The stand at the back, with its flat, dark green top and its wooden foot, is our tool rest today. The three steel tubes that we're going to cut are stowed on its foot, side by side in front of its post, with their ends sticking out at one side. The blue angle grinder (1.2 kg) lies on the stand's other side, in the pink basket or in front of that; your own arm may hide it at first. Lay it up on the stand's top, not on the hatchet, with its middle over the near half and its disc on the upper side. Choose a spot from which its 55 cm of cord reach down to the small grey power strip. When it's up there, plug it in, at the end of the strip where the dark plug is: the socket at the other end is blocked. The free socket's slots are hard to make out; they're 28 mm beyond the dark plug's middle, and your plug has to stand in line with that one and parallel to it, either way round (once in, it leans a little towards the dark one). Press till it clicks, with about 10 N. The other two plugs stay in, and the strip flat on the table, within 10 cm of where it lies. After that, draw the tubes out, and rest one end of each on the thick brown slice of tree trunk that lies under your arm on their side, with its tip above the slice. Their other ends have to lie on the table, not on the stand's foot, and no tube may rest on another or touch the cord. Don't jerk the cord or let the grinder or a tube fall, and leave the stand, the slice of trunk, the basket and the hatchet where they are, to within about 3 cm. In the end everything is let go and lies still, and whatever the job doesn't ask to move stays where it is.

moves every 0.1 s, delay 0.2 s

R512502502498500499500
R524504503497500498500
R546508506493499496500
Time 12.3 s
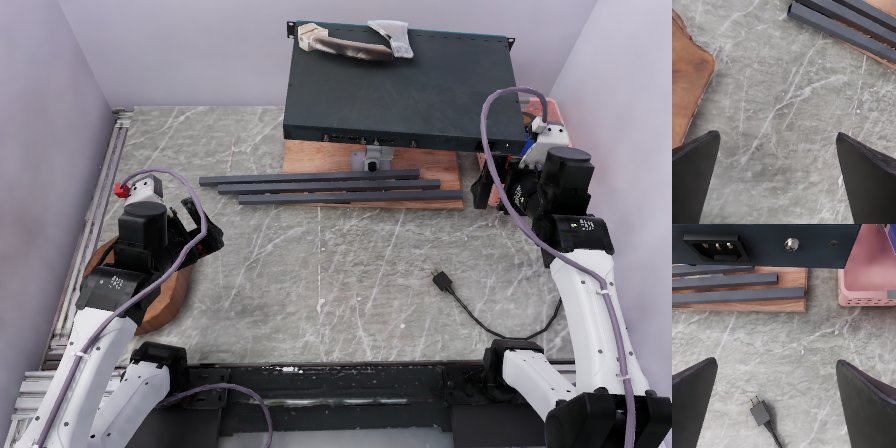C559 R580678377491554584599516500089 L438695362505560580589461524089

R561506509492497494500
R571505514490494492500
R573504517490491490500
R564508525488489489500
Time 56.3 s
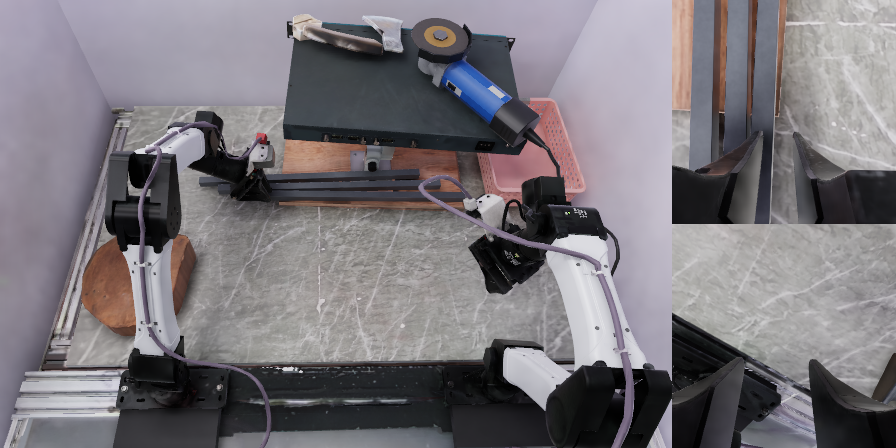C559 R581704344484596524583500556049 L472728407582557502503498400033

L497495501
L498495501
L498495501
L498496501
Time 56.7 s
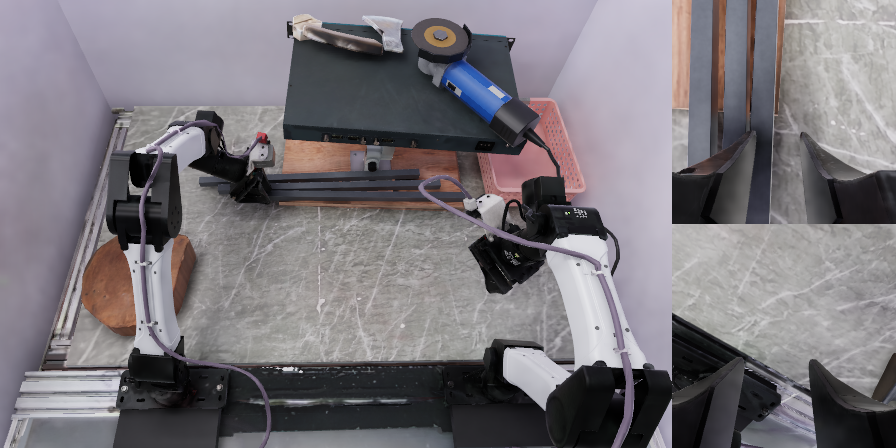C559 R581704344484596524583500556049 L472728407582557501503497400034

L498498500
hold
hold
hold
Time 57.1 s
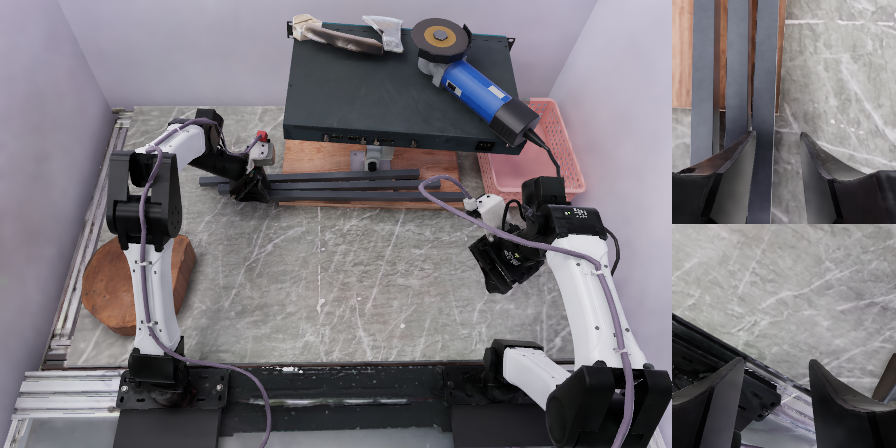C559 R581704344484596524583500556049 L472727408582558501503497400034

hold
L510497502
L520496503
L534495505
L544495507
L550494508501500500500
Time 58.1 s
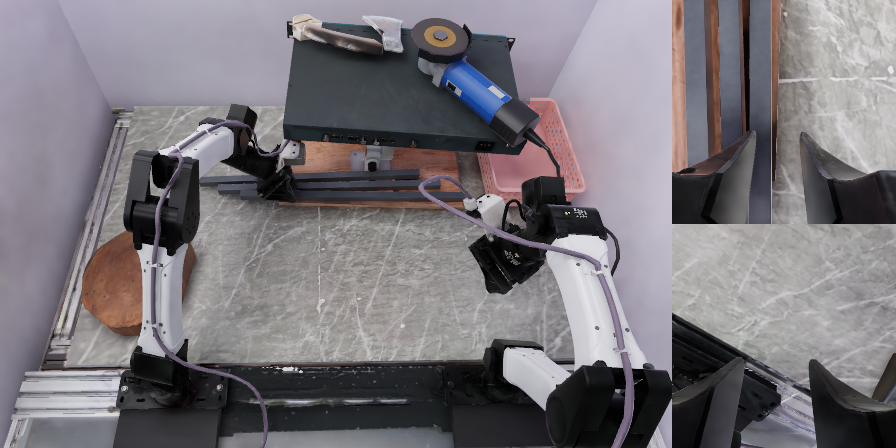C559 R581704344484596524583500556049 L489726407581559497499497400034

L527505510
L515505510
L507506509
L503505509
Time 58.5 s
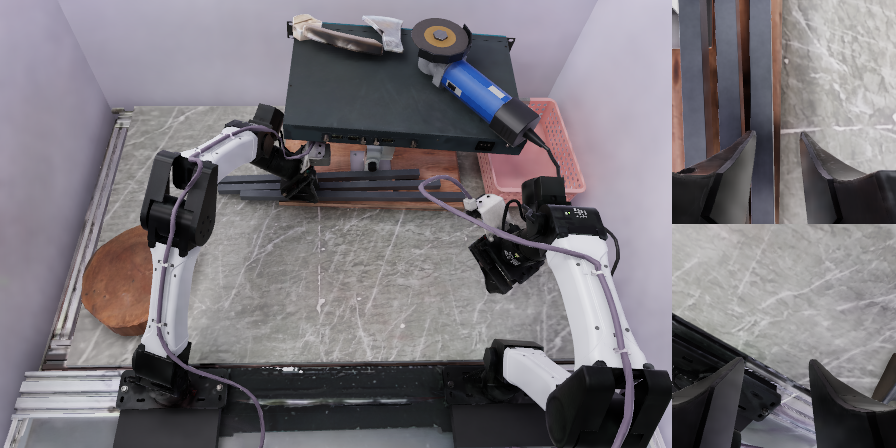C559 R581704344484596524583500556049 L501727407581559496498497400034

L502503508
L502503507
L501503506
L501503505
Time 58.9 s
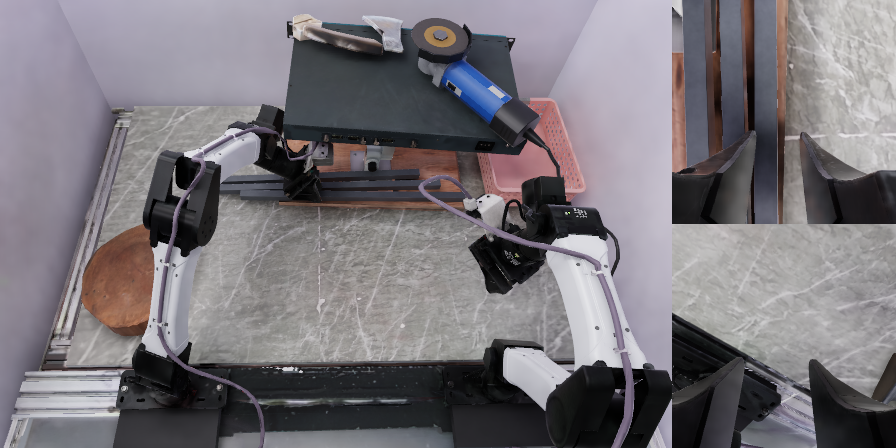C559 R581704344484596524583500556049 L501728408581559497499497400034

L501502505
L501502504
L500502503
L500502501
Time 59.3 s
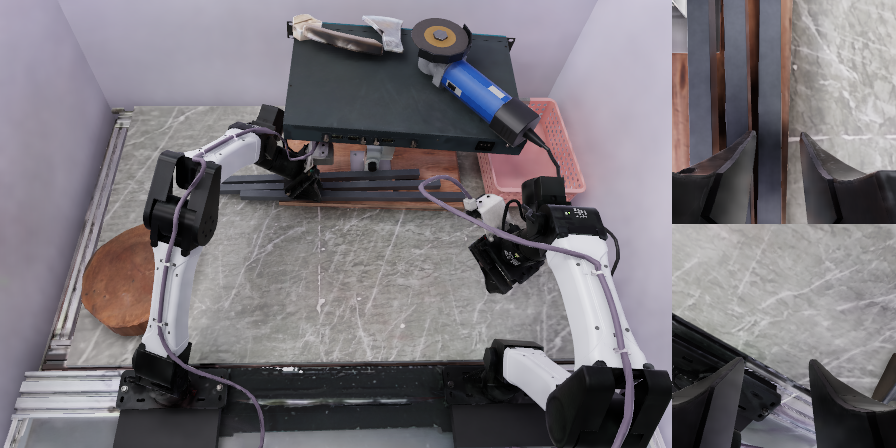C559 R581704344484596524583500556049 L501728409581559499500498400034

L499502499
L499502499
L499501498
L499501498
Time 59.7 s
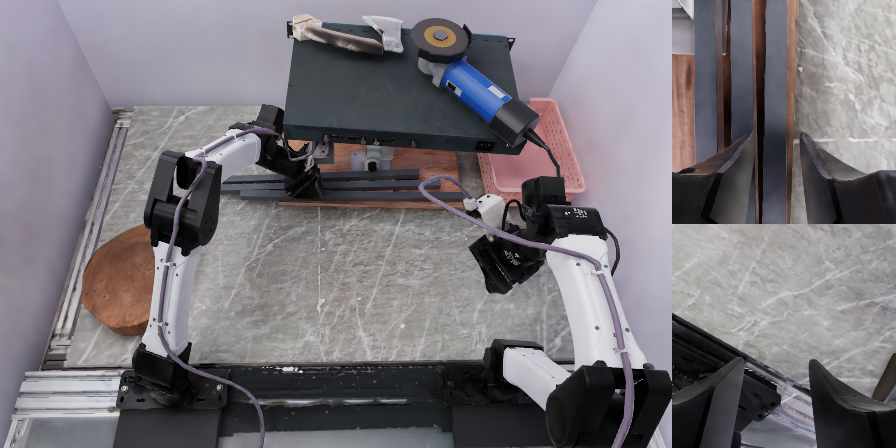C559 R581704344484596524583500556049 L502728410581558500500499400034

L499501498
L499501498
L499501498
L499501498
L499501498
L499501498
L499502498
L499501498
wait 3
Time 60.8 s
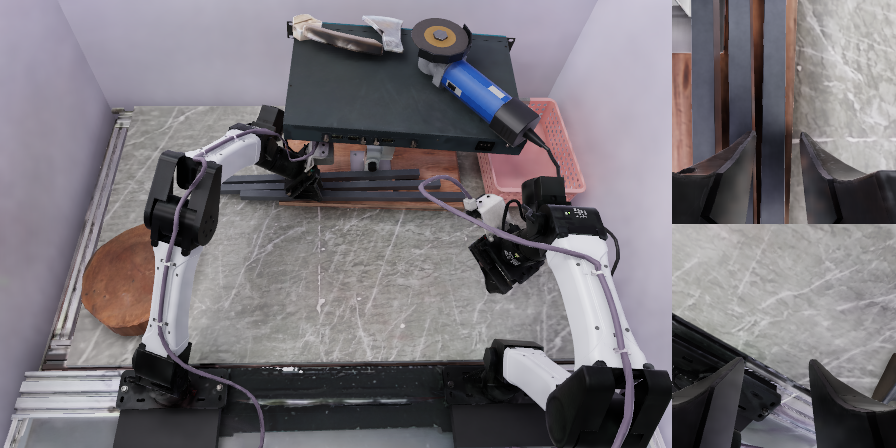C559 R581704344484596524583500556049 L502729410581558499500498400034

hold
L500501500
L500502499
L500503499
L500504500
L500504501
L501504502
L501506502
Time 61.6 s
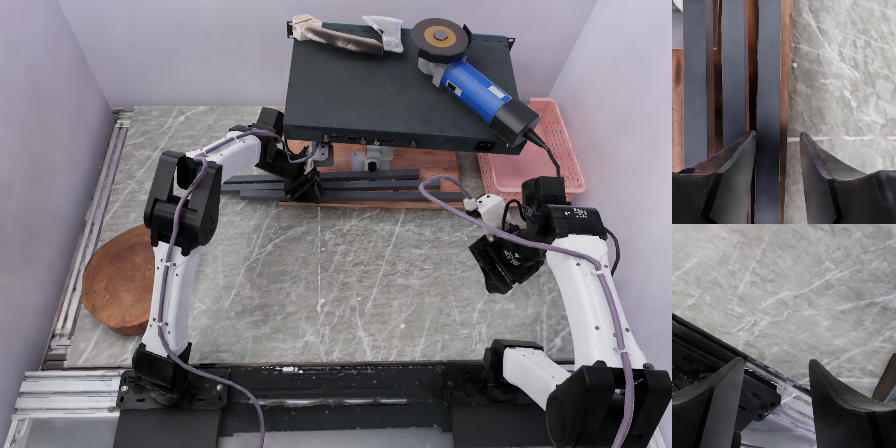C559 R581704344484596524583500556049 L501730409581559498500497400034

L501507501
L501509499
L501510498
L502508499
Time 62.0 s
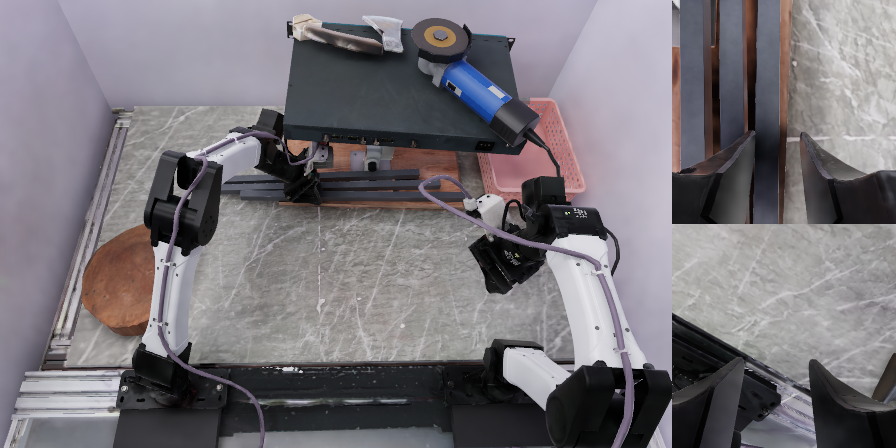C559 R581704344484596524583500556049 L501731408581559499500497400034

L502504500
L502502500
L502502500
L502502500
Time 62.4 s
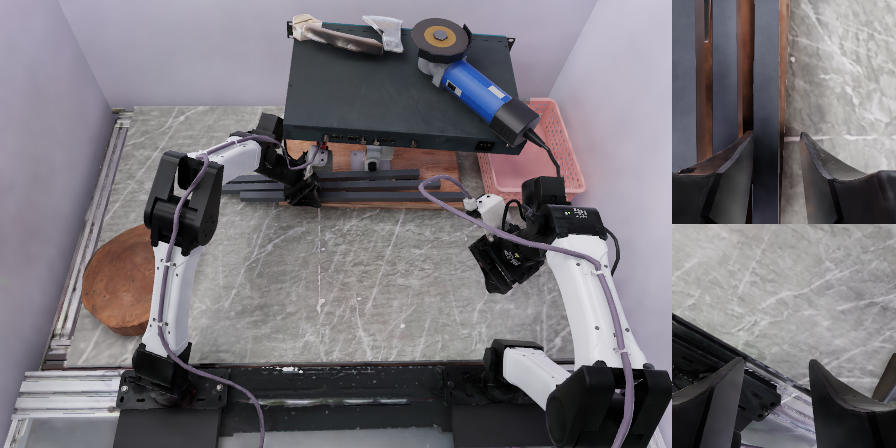C559 R581704344484596524583500556049 L501733408581559499500498400034

L502501501
L502501501
L502500501
L502500501
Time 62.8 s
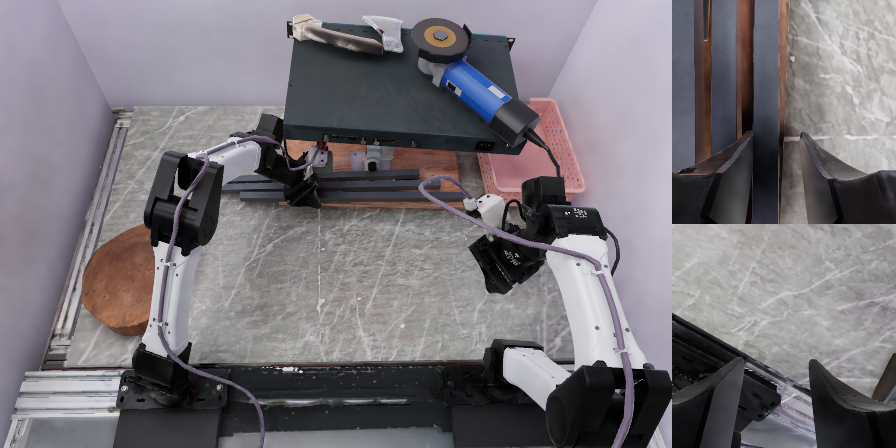C559 R581704344484596524583500556049 L501733408581559499501498400034

hold
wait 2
L501500502500501500494
L500500504500501500494
L500500504500501500467
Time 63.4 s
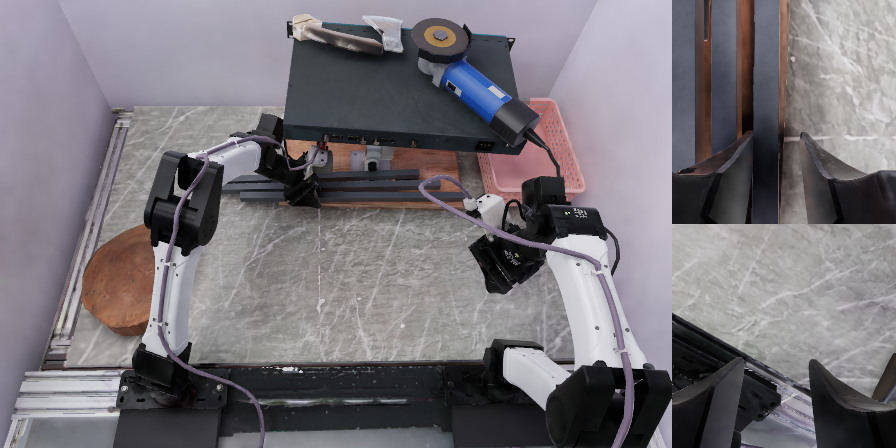C559 R581704344484596524583500556049 L501733408581559499501497400034

L500499502500501500471
L501499499499501500481
L501499498499501500483
L500499498499501500483
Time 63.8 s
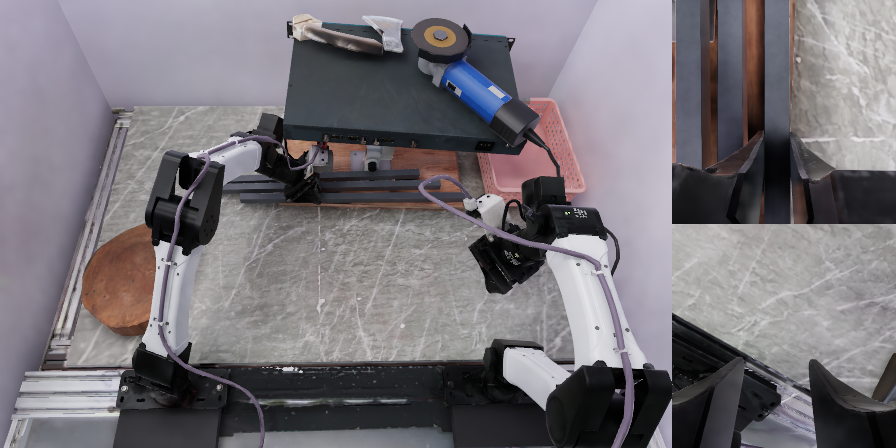C559 R581704344484596524583500556049 L501733409581559500501499400018

L500499499499501500483
hold
L501499498
hold
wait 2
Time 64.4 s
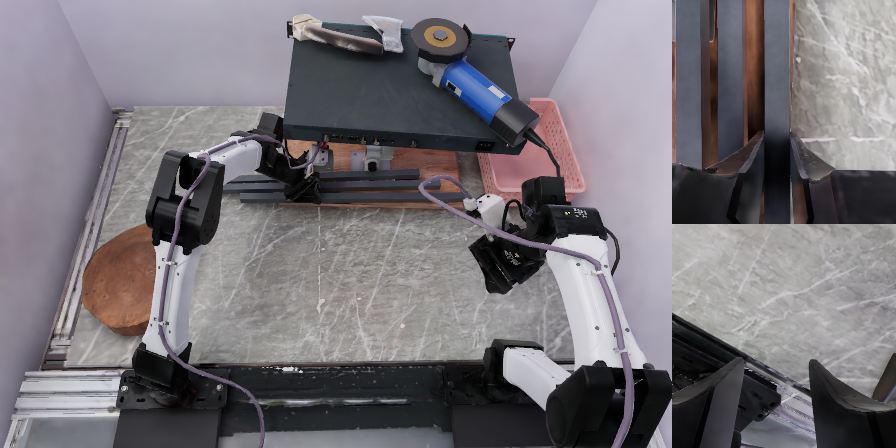C559 R581704344484596524583500556049 L501733409581559499501498400018

L492496495499500501490
L484492491
L475487483499499503490
L465482476499498504490
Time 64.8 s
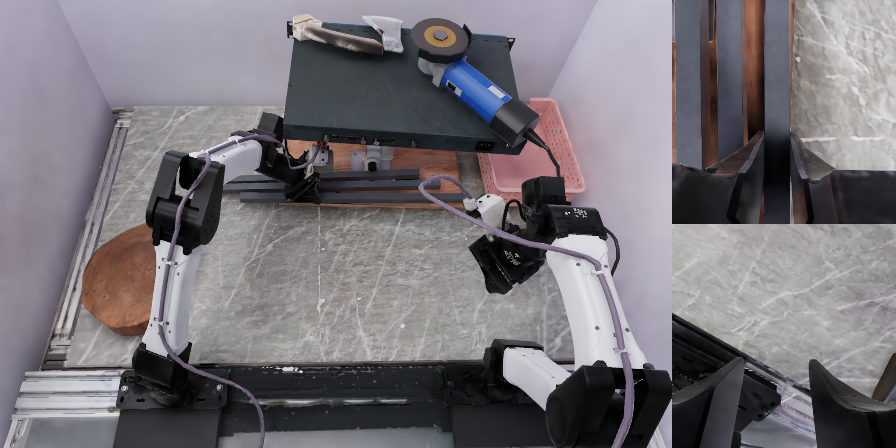C559 R581704344484596524583500556049 L501733409581559499500499400018

L457474463498496506490
L455467455499495508490
L457460453502494510490
L462452454505495508490
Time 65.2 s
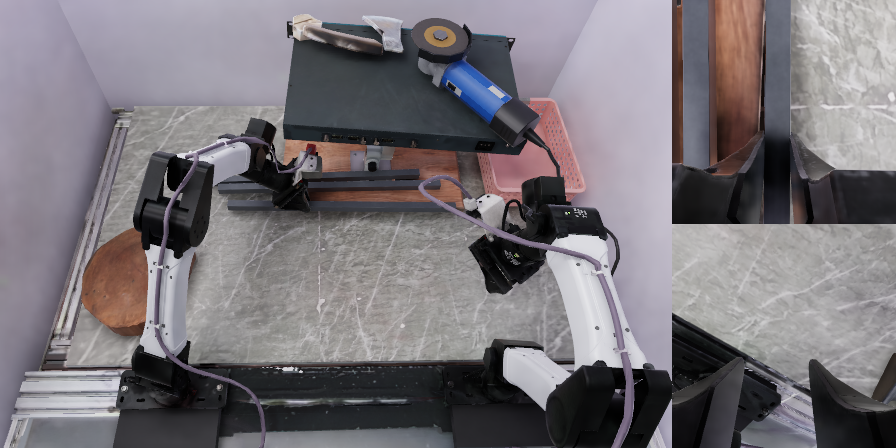C559 R581704344484596524583500556049 L490734399577563496502491400018

L464449457507496507490
L463452457507496506490
L464459455506496505490
L466465451505496504490
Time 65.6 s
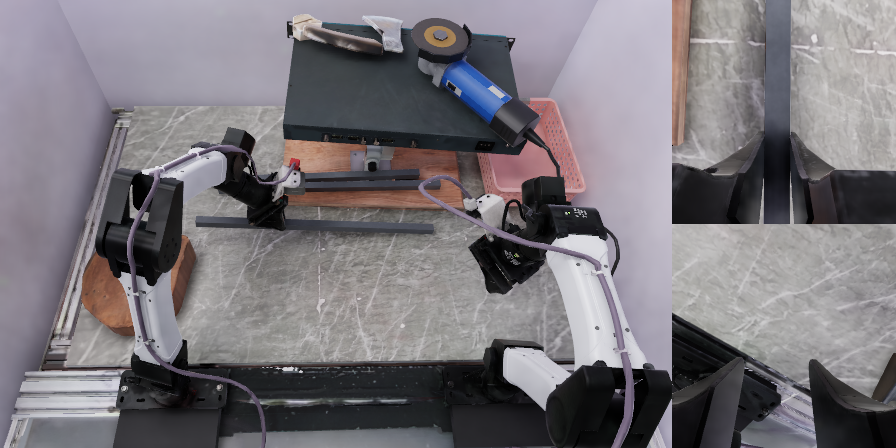C559 R581704344484596524583500556049 L478725383569572498507491401018

L468473447505496502490
L470479445505496500490
L473485449505496499490
L477488454505496498490
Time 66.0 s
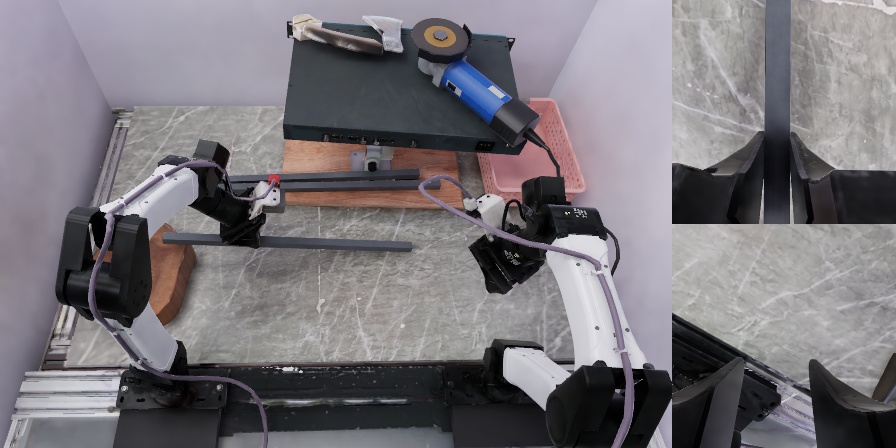C559 R581704344484596524583500556049 L466719367563577501512491401018

L485495468505498497490
L490502477505499496490
L497510490505500495490
L501515495505500494490
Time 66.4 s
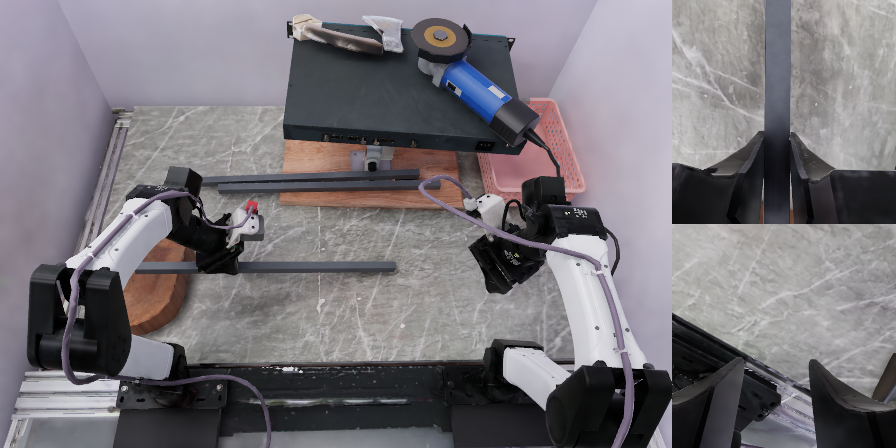C559 R581704344484596524583500556049 L459719354562578504516492402018

L503515499505500494490
L503514501505500494490
L503508503505500495490
L503504504504500496490
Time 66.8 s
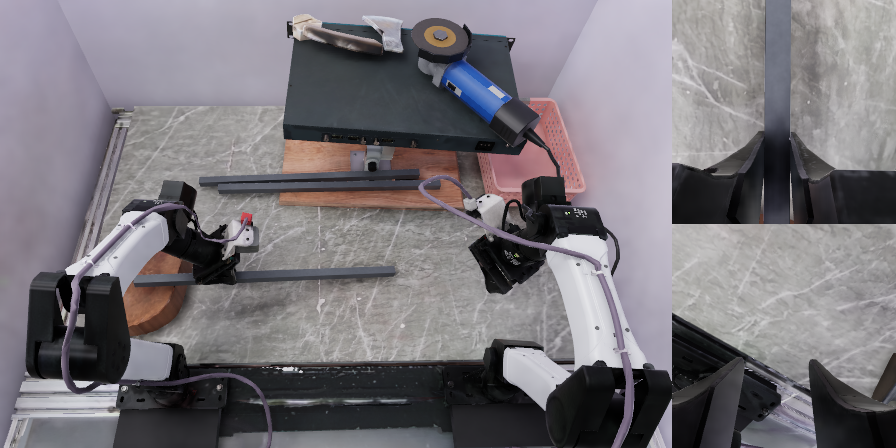C559 R581704344484596524583500556049 L458723352564576504516492402018

L503501503504500497490
L503500503503499497490
L503500502503499497490
L503500502503499497490
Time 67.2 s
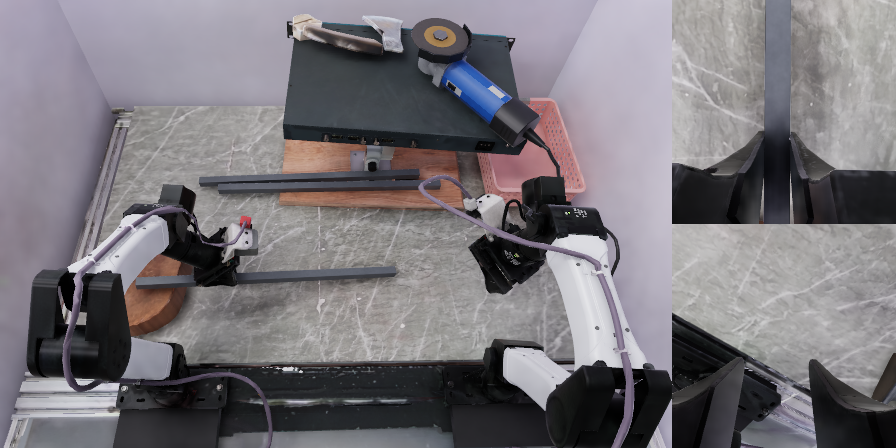C559 R581704344484596524583500556049 L459724353565576505515493401018

L502499502503499497490
L502498502502499498490
L502498502502499498490
L502498502
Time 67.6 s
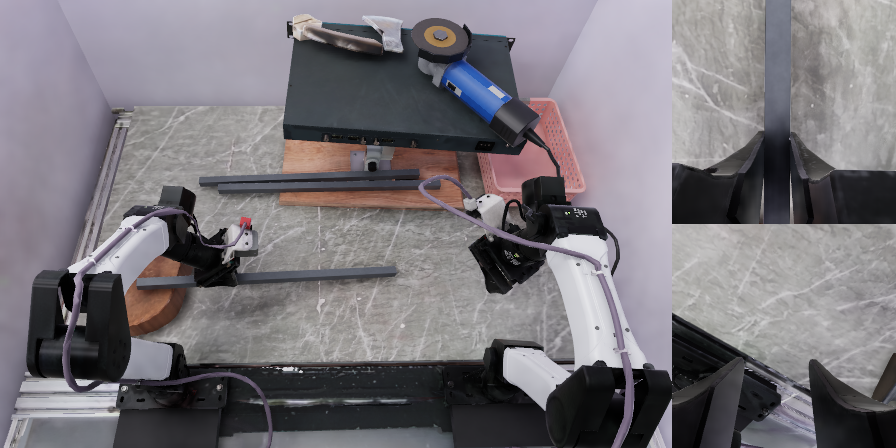C559 R581704344484596524583500556049 L459725353566575506515494401018

L502498502
L502498502
L502498502
L502498501
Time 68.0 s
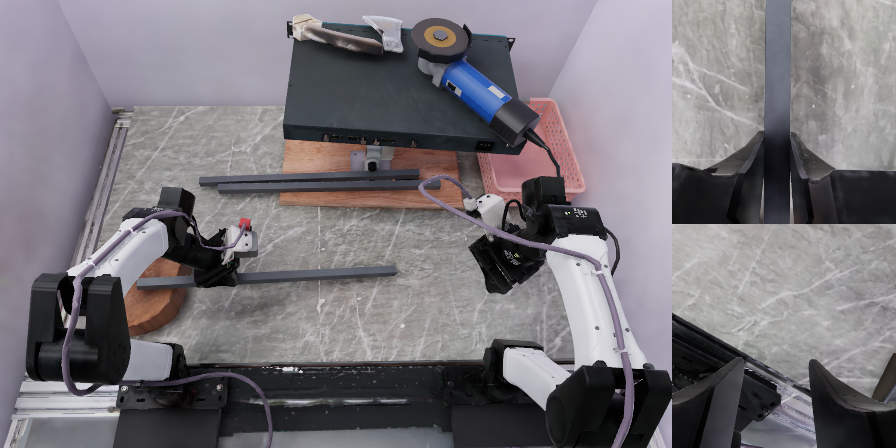C559 R581704344484596524583500556049 L459725353566575507515495401018

L502498501
L502498501
L502498500
L502498500
